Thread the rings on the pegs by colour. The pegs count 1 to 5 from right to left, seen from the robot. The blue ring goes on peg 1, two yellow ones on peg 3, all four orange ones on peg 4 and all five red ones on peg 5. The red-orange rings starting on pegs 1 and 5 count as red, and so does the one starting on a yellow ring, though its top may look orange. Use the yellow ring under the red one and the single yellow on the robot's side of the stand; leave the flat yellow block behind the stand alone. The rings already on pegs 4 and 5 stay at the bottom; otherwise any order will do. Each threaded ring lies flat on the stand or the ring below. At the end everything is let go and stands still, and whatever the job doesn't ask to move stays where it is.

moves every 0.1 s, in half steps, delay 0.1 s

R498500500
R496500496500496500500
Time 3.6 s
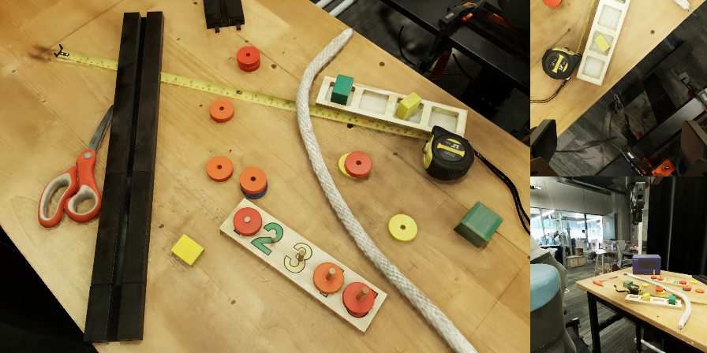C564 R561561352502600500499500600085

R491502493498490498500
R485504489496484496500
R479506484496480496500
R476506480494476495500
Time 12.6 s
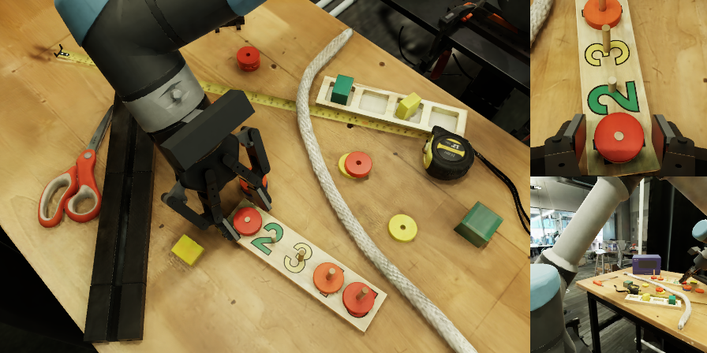C564 R494629299544579457430500428046

R500498500500500500474
R500498500500500500477
R500498500500500500487
R500498500500500500487
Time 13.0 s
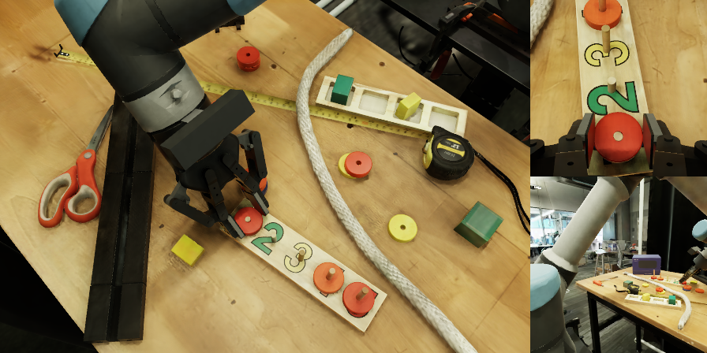C564 R494628299544579457430500428033

R500498500500500500487
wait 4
R498496500
R498494500
R500492500
R500490500
R500488500
R500486500
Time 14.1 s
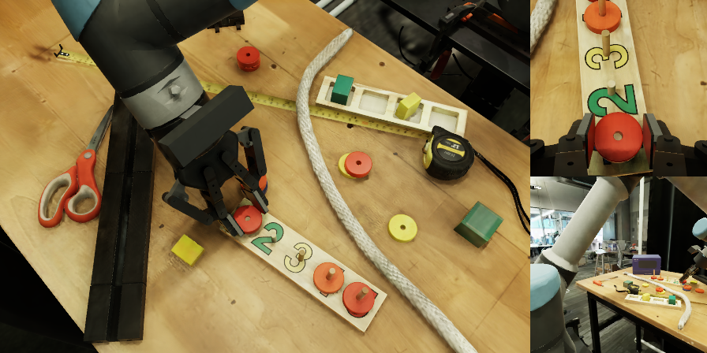C564 R494626299544579457430500428033

R502476500
R500464500
R519456486
R539454471
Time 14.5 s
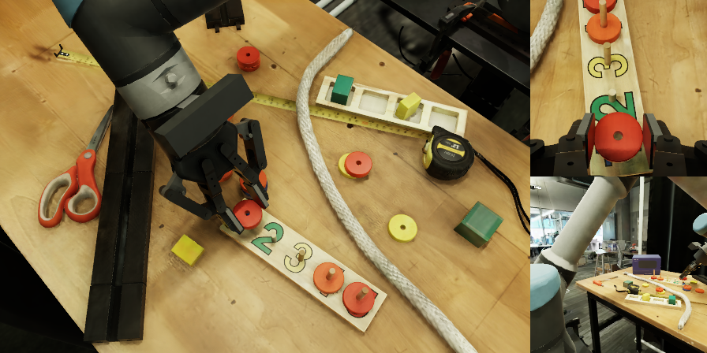C564 R495621299544579457430500428033

R555454463
R555454463
R536472477
R517490489
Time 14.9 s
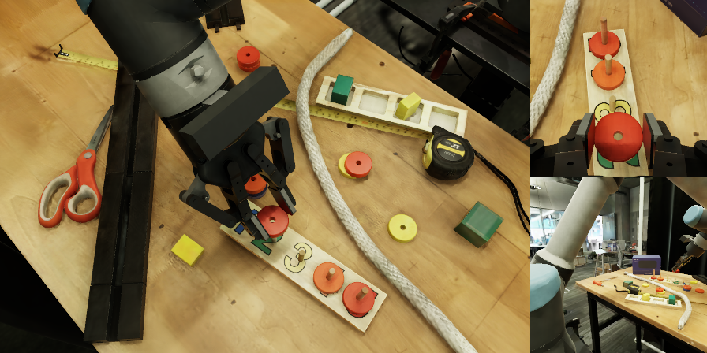C564 R503613293544579457430500428033

R504504500
R502504500
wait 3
R541506467
R620512412
R654512393
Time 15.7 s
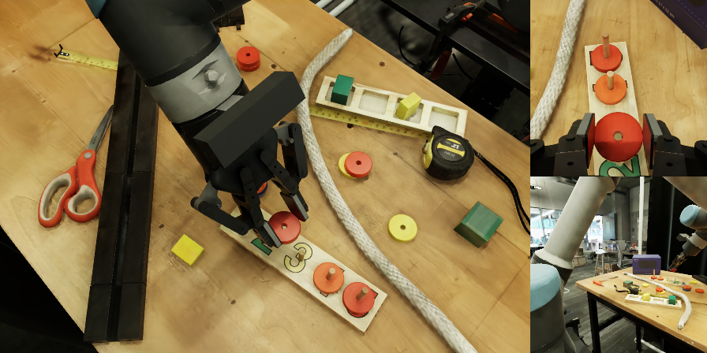C564 R511614286544579457430501429033

R604506433
R532494475
R566502460
R496496500
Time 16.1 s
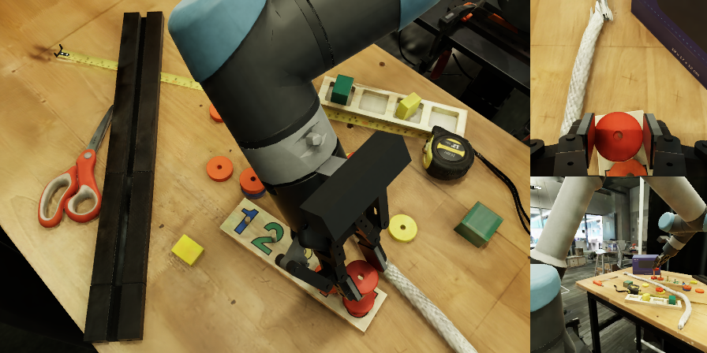C564 R525614278544579457430501428033

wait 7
R503500494
R513506485
R518508481
R515508487
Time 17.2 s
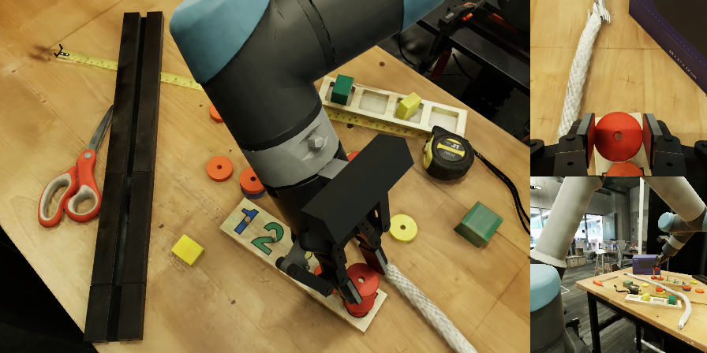C564 R526615276544579457430500428033

R506506495
R504506498
R504506498
R504504498
R504504498
R504504498
R502504498
hold
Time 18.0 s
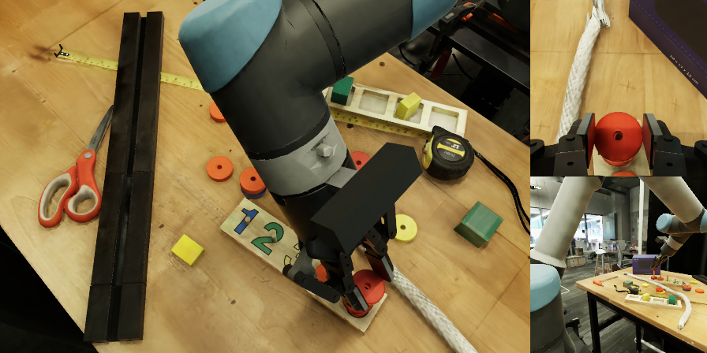C564 R527615275544579457430500428033

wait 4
R500502500
R500504500
hold
R502504500
R502504500
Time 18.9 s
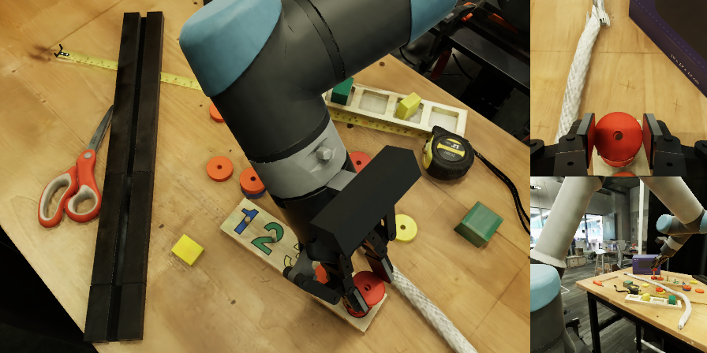C564 R527616275544579457430500428033

R502506500
R500504500
R500504502
R500504502
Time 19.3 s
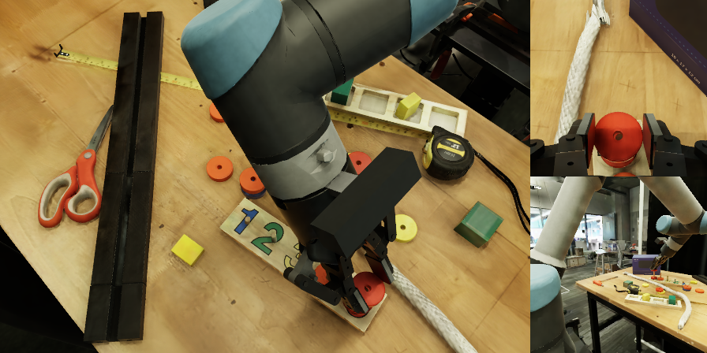C564 R527616275544579457430500428033

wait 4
R500508500
R500514500
R500518500
R500516502
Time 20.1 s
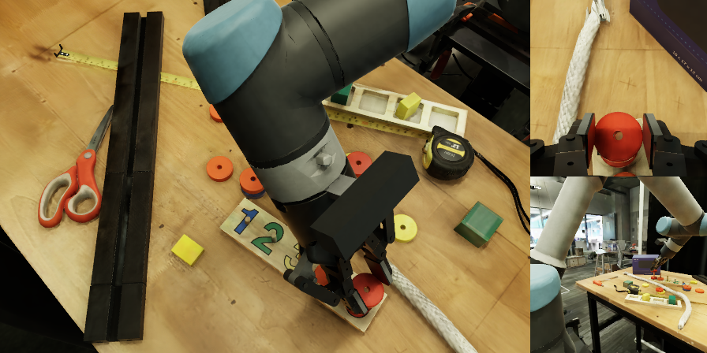C564 R527619275544579457430500428033

R500516502
R500514500
R500512500
R500510500
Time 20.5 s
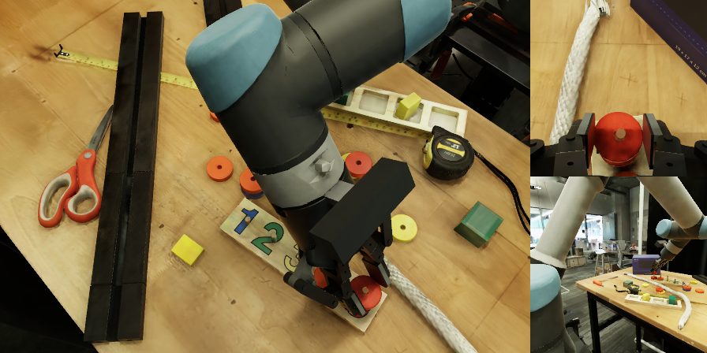C564 R527621275544579457430500428033

R500510502
R500510500
R500508500
R500508500
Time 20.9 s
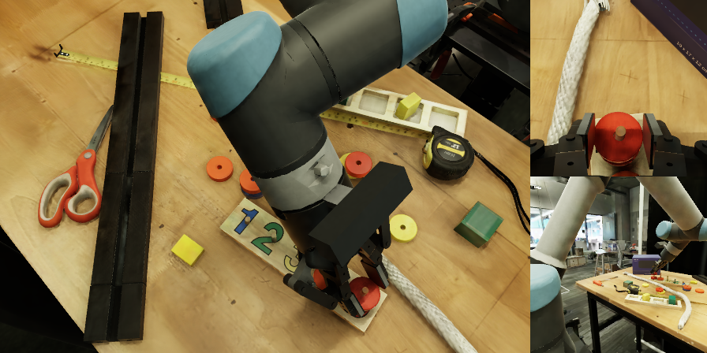C564 R527623275544579457430500428033

R500506502
R500506500
R500506500
R500508500
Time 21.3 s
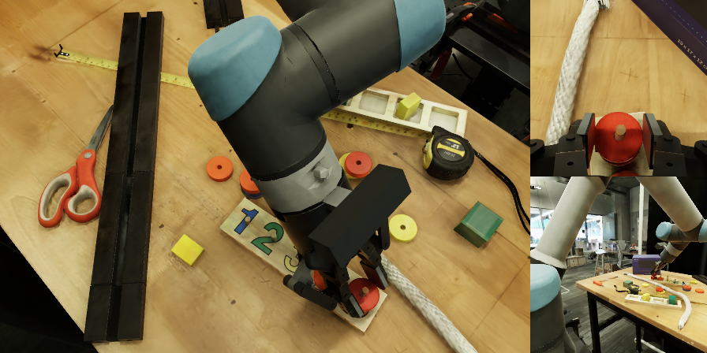C564 R527624275544579457430500428033

R500506502
R500506500
R500506500
R500506500
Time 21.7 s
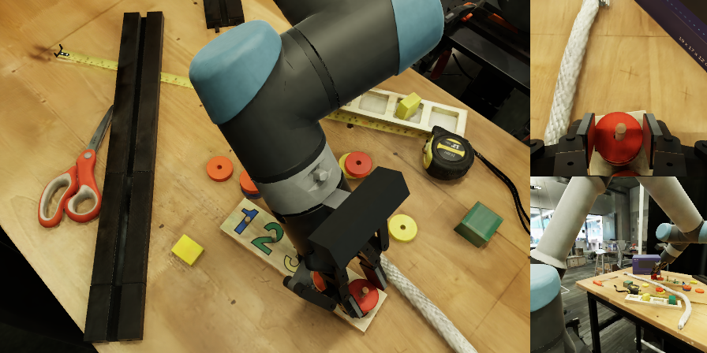C564 R527625275544579457430500428033

R500506502
R500506500
R500504500
hold
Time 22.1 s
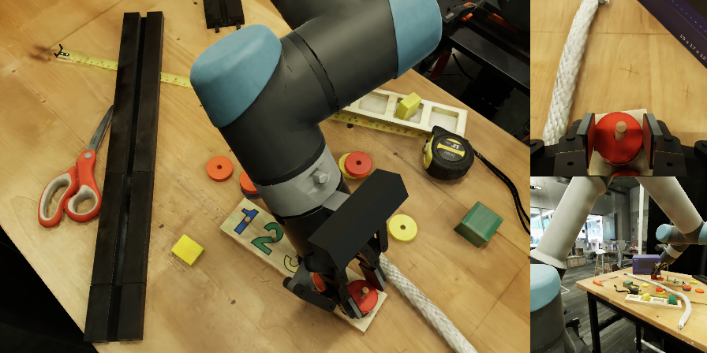C564 R527626275544579457430500428033

hold
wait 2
R500500500500500500514
R500500500500500500513
R500500500500500500513
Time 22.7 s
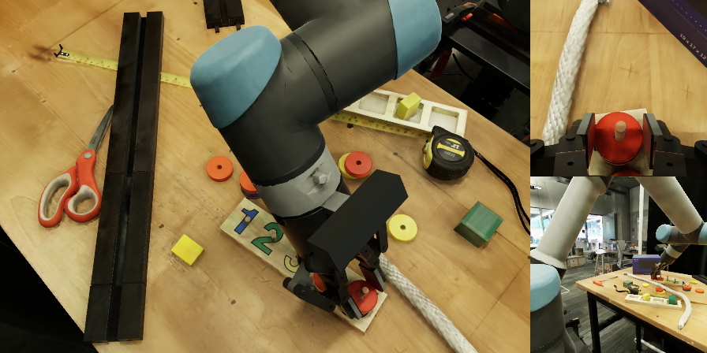C564 R527626275544579457430500428042

R500498500
R500488500
R500476500
R498462500
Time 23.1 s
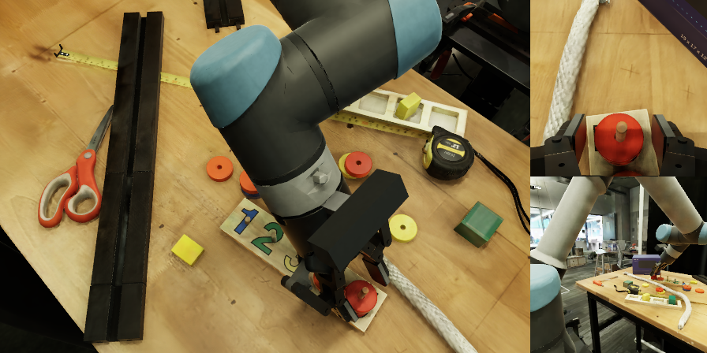C564 R527625275545579457430501428046

R498454500
R497458510
R496464522
R496478518
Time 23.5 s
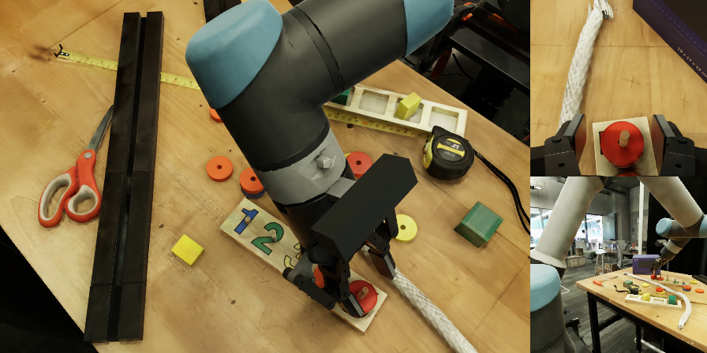C564 R527619276545579457430501428046

R497486510
R498494502
R498494502
R498494500
R498494500
R498496500
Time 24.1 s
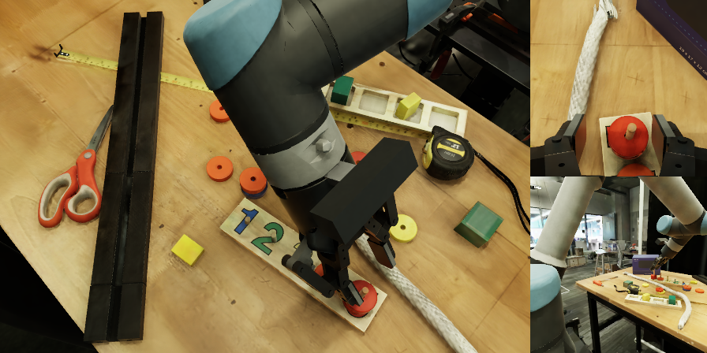C564 R527617278545579457430501428046

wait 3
R493502530
R481510601500500502500
R480520685
R492526732
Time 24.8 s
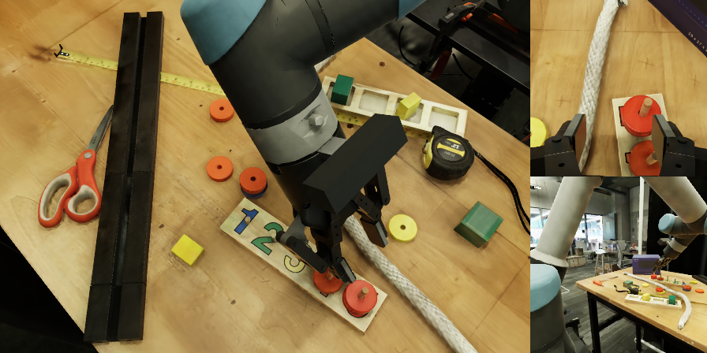C564 R525618289544579457430500428046

R515526718
R521518650
R516508570
R507504517
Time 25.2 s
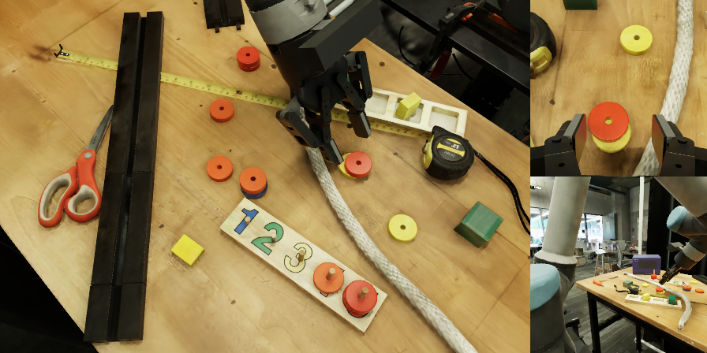C564 R526622324543579457430500428046

R504502500
R504502500
R504502500
R504504500
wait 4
R504506496
R507510493
R509514491
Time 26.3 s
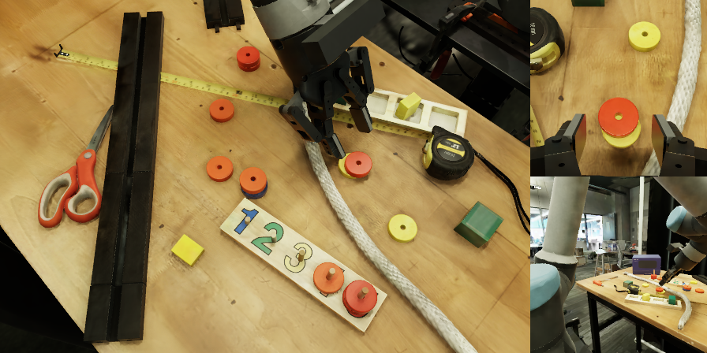C564 R527622324544579457430500428046

R509514493
R509512493
R506512495
R507510493
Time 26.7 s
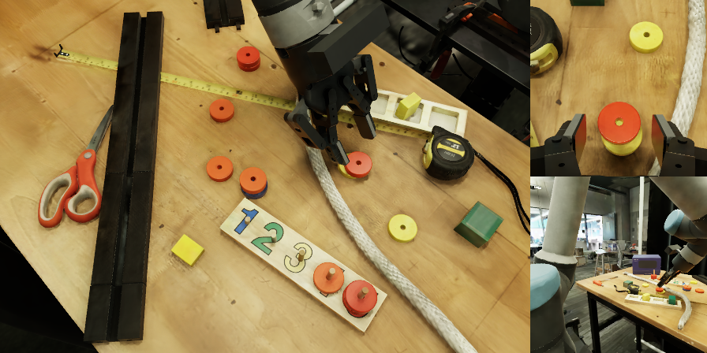C564 R529624323543579457430500428046

R506510495
R506510495
R505510494
R505508494
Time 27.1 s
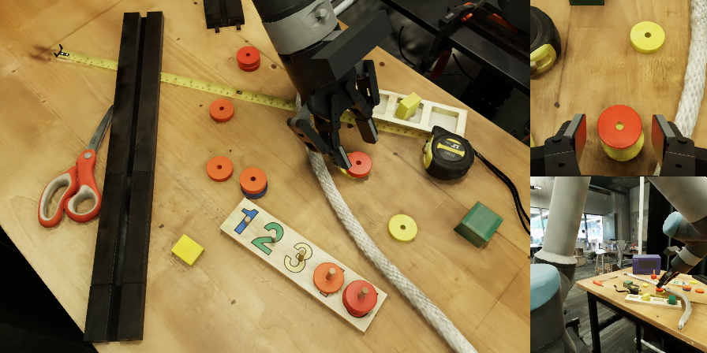C564 R529626322543579457430500428046

R505506494
R504506496
R504508496
R504508496
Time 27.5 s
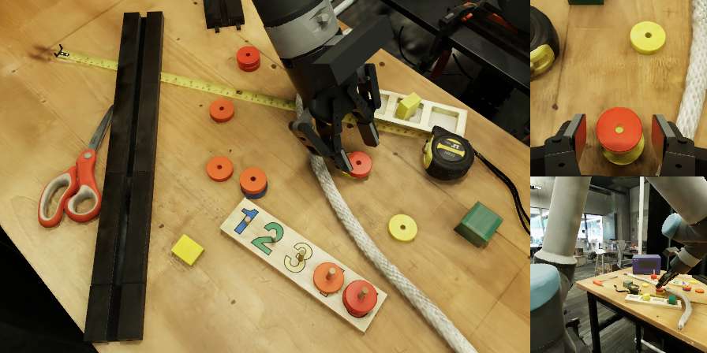C564 R530627321543579457430500428046

R504506496
R503506494
R503506494
R505506494
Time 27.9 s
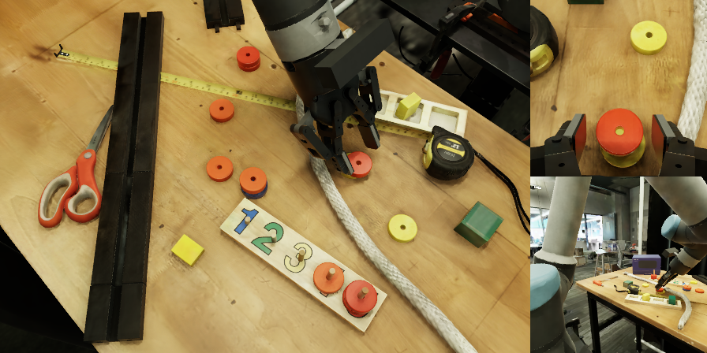C564 R530628321543579457430500428046

R504506496
R504506496
R502506496
R502504496
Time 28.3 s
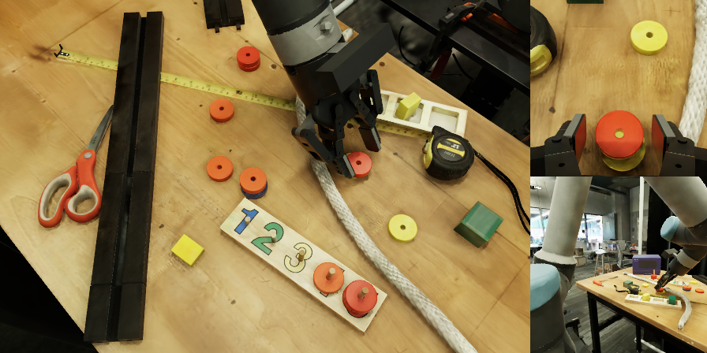C564 R531629320543579457430500428046

R502504498
hold
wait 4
R500500500500500500474
R500500500500500500474
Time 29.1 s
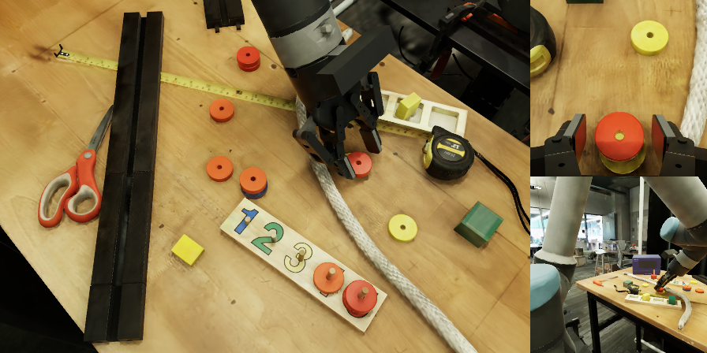C564 R531629320544579457430500428045

R500500500500500500477
R500500500500500500487
R500500500500500500487
R500500500500500500487
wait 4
R500496500
R500492500
R500484500
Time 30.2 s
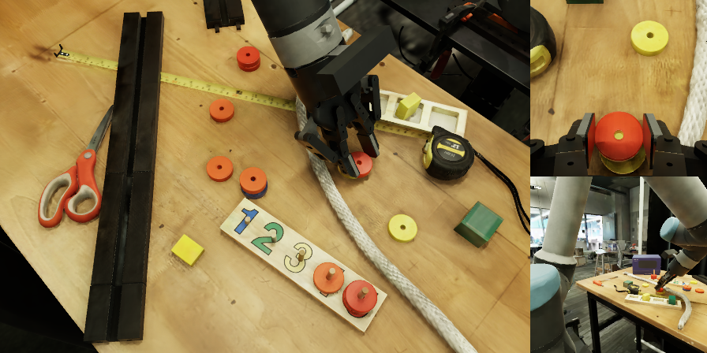C564 R531629320544579457430500428033

R498478500
R496464498
R496456498
R492446473
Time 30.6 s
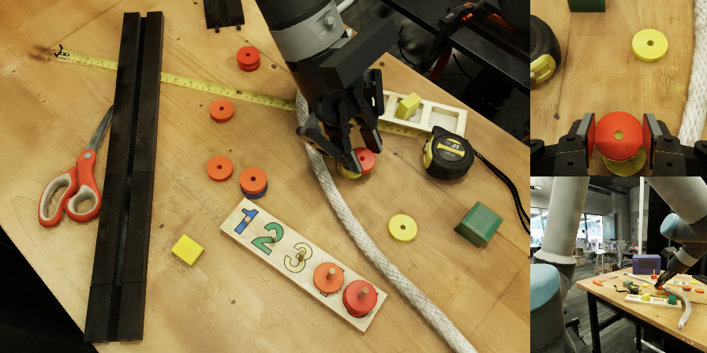C564 R532625320544579457430500428033

R489444447
R484440426
R484442426
R488462453
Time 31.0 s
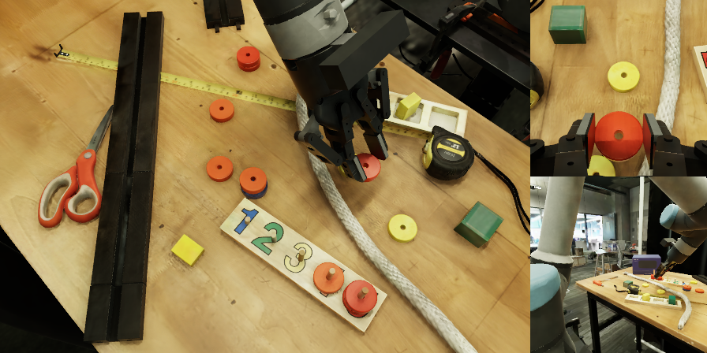C564 R530615309544579457430500428033

R494484479
hold
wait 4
R487498467
R469502389
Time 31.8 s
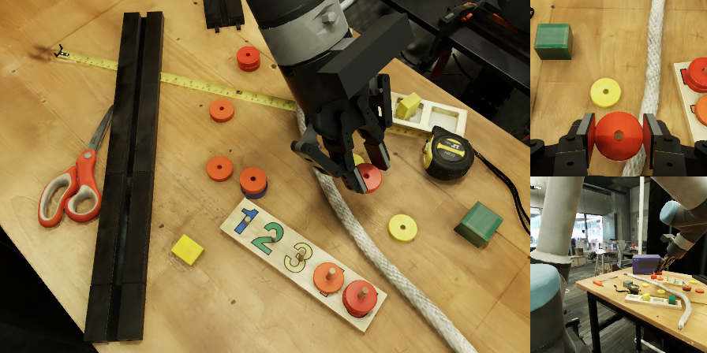C564 R529613306544579457430500428033

R464508316
R477510321
R493506401
R500502472
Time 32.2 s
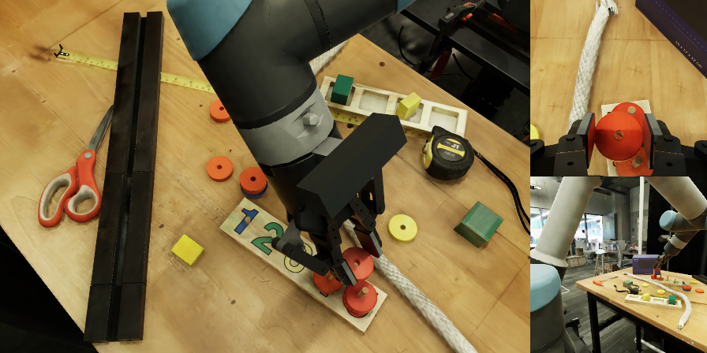C564 R524614280544579457430500428033

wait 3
R506502497
R515506485
R520508480
R515506485
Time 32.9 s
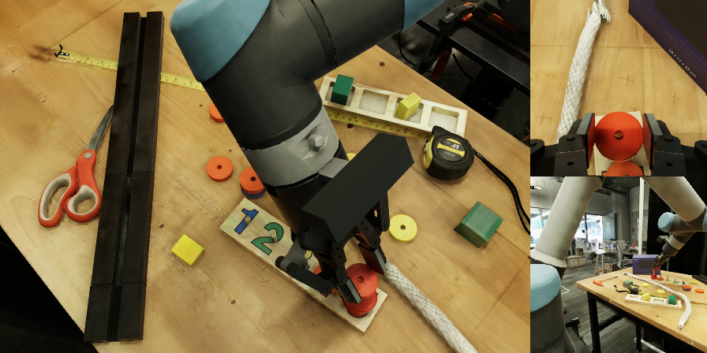C564 R525615276544579457430500428033

R506504497
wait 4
R502504500
R502504500
R502504500
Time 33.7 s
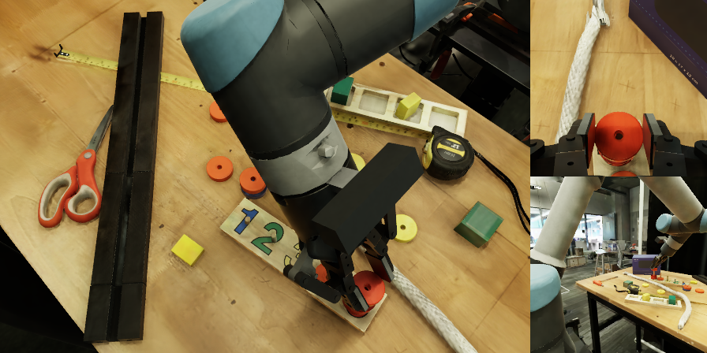C564 R527615275544579457430500428033

R500504500
R500504500
R500504500
R500504500
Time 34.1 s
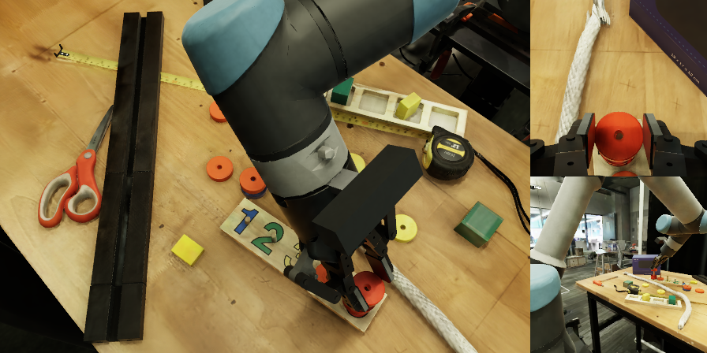C564 R527616275544579457430500428033

R500504500
R500504500
hold
hold
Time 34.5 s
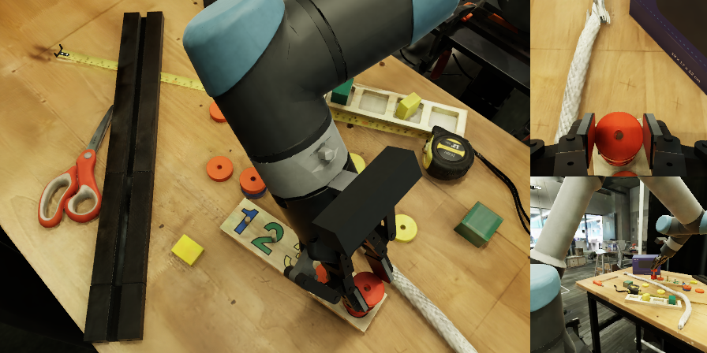C564 R527617275544579457430500428033

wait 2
R500506500
R500510500
R500514500
R500512500
R500510500
R500508500
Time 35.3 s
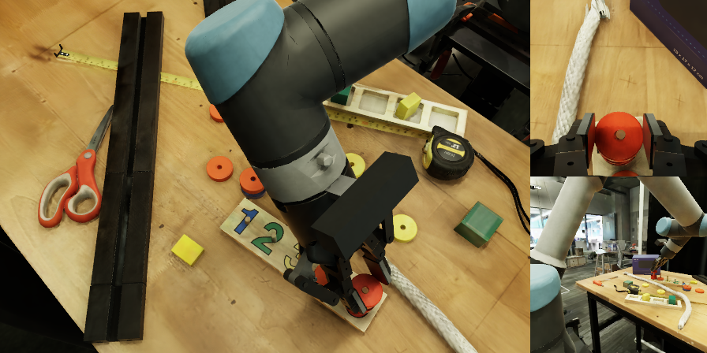C564 R527619275544579457430500428033

R500508500
R500508500
R500508500
R500506500
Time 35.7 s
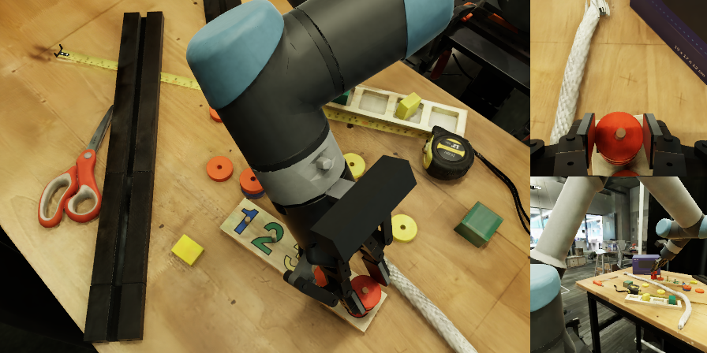C564 R527620275544579457430500428033

R500506500
R500506500
R500506500
R500506500
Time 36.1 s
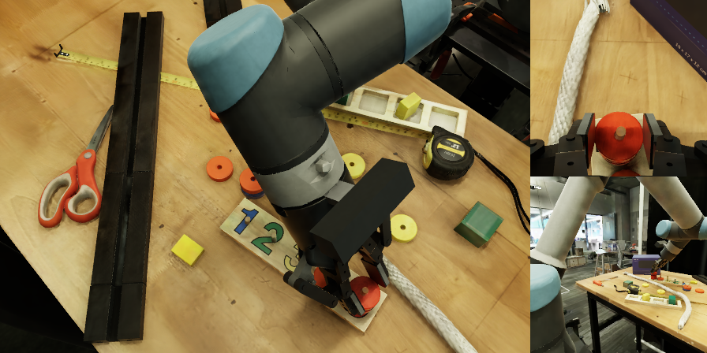C564 R527621275544579457430500428033

R500506500
R500506500
R500506500
R500506500
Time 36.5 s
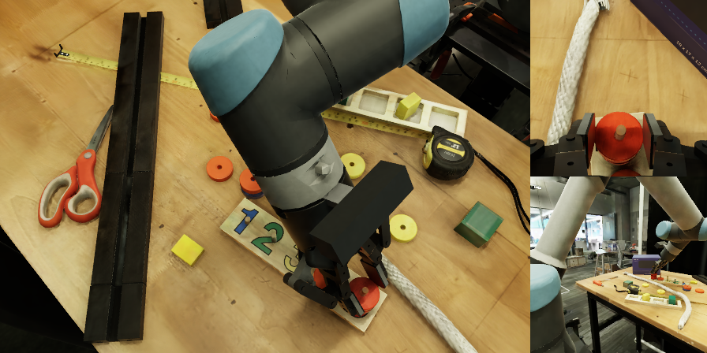C564 R527622275544579457430500428033

R500506500
hold
hold
hold
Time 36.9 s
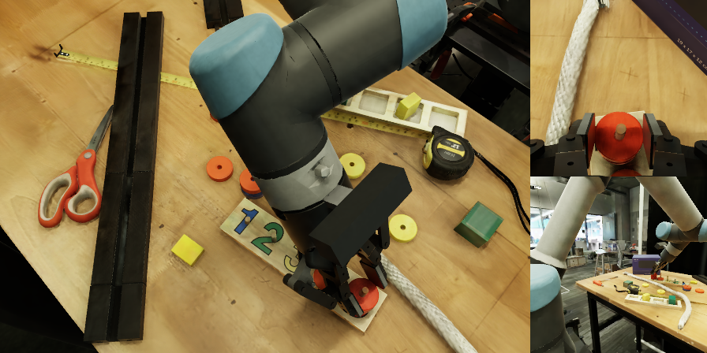C564 R527623275544579457430500428033

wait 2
R500500500500500500514
R500500500500500500513
R500498500500500500513
hold
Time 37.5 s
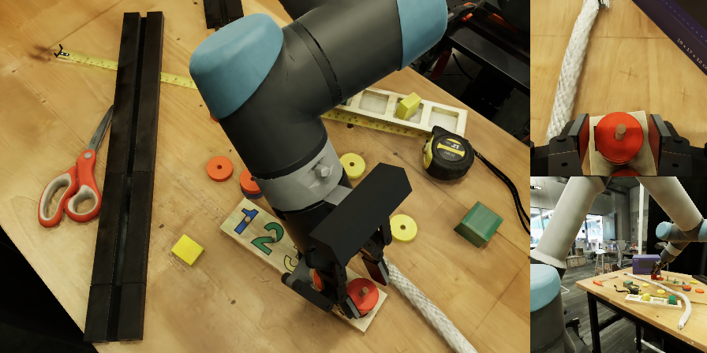C564 R527623275544579457430500428044

R500486500
R500476500
R500462500
R498454500
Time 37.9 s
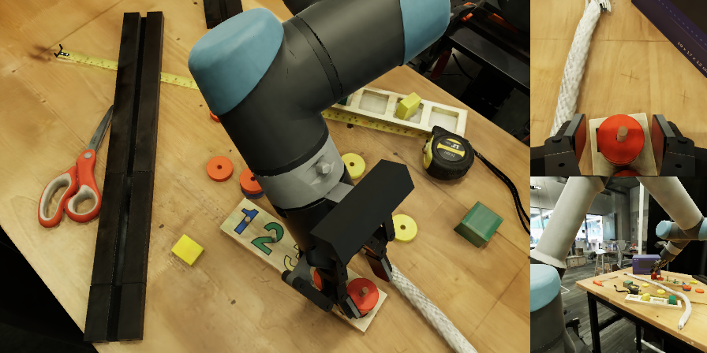C564 R527621276544579457430500428046

R496464498
R496478498
R496490498
R496492498
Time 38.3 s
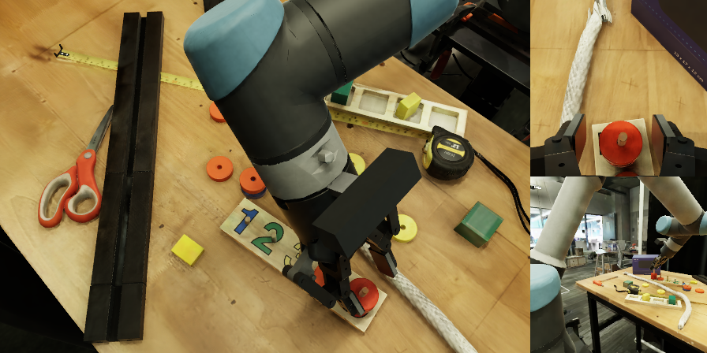C564 R527617276544579457430500428046

R496492498
R498492498
R498494500
R500496500
hold
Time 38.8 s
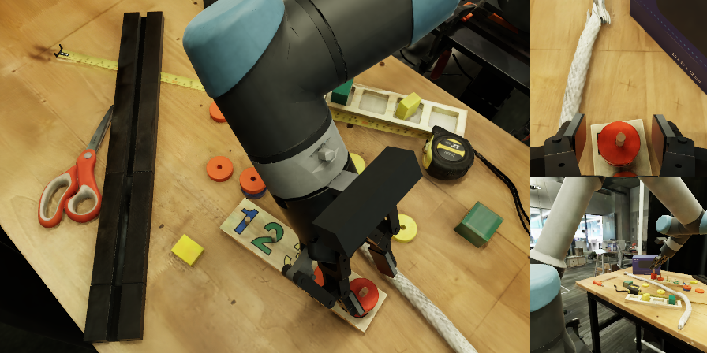C564 R527616275544579457430500428046

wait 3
R482502519
R440510571502502502500
R385518647504502504500
R348526724506502505500
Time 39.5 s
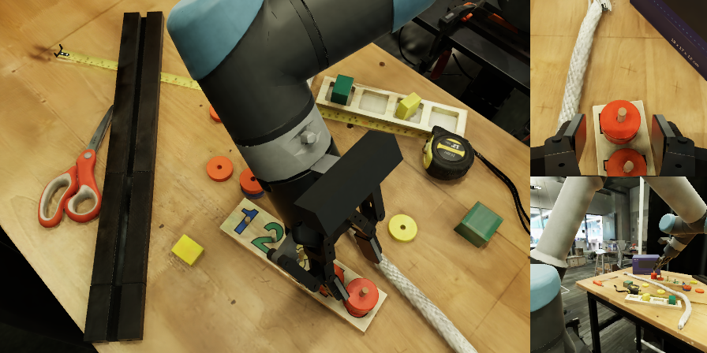C564 R520617283543580457430500429046

R343526781
R403520694
R424516704
R440514728500500496500
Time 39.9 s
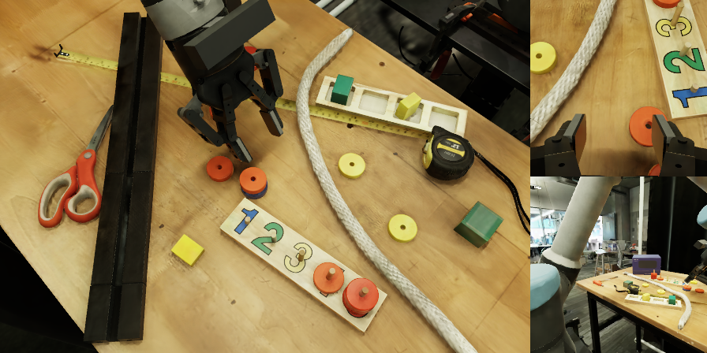C564 R497620325541581459430500429046

R448512702
R473510674496500496500
R487508651494498495500
R489506652494498495500
